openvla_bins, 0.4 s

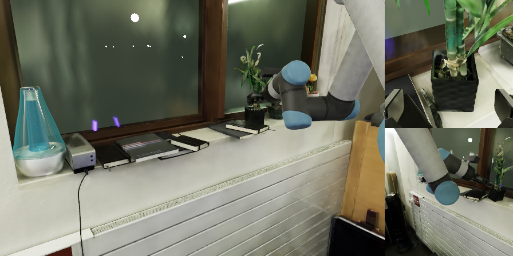R 272 -97 1082, -12 23 97, 99 -2 12, 85. Camera 312, 0 -96 -27

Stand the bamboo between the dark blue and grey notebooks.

130 134 129 136 128 127 255
